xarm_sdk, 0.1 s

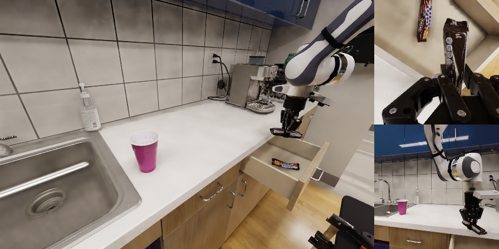R 434 -343 237, -2 1 -100, -60 80 2, 27. Camera 302 370 541, 66 -62 -42, -68 -74 2
arm.set_servo_cartesian([433.6, -342.6, 236.7, 178.7, -0.6, -143.4])
arm.set_gripper_position(265)

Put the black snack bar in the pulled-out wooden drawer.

arm.set_servo_cartesian([415.4, -343.8, 208.7, 179.8, -0.3, -147.3])
arm.set_gripper_position(257)
